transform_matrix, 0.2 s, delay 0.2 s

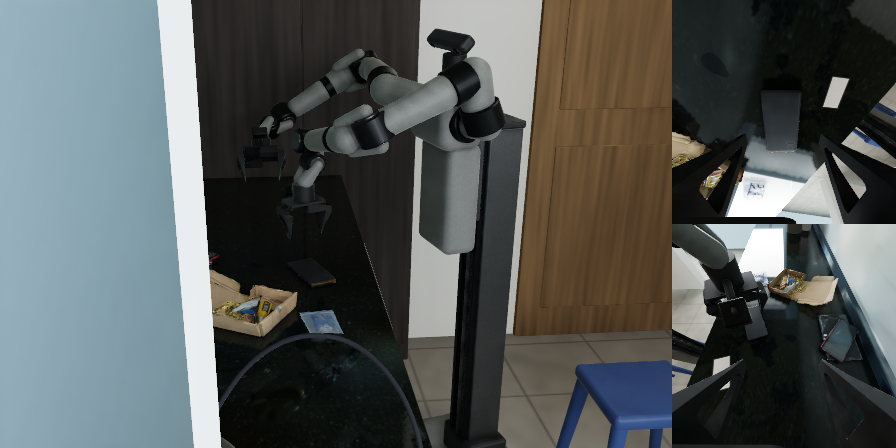R 395 -334 207, 22 79 -57, 96 -27 -1, 90. L 335 -137 105, -1 0 -100, -99 -10 1, 87. Camera 935 1691 827, -33 -88 -34, -94 35 0
right matrix: 0.162 0.963 0.216 0.395 0.551 -0.270 0.790 -0.334 0.819 -0.008 -0.574 0.207; gripper: 0.090
left matrix: 0.100 -0.995 -0.014 0.335 -0.995 -0.100 0.003 -0.137 -0.005 0.013 -1.000 0.105; gripper: 0.087

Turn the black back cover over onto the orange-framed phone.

right matrix: 0.163 0.963 0.216 0.395 0.551 -0.270 0.789 -0.334 0.818 -0.010 -0.575 0.207
left matrix: 0.103 -0.995 0.002 0.338 -0.995 -0.103 0.003 -0.135 -0.003 -0.002 -1.000 0.108; gripper: 0.088
